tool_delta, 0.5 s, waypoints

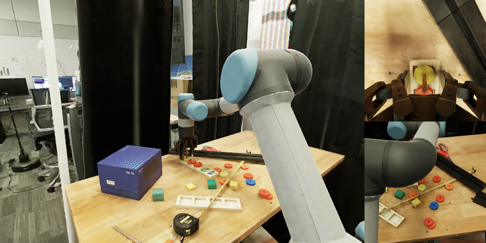R 11 407 911, 0 100 1, 79 0 62, 51. Camera 444, -1 25 97, 100 3 0

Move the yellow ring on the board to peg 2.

R499499497500499500466
